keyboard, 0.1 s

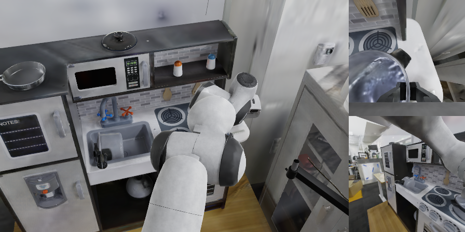R 237 940 968, -4 95 31, 100 1 9, 5. Camera 991, 1 69 72, 100 -2 0

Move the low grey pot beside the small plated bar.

> x5
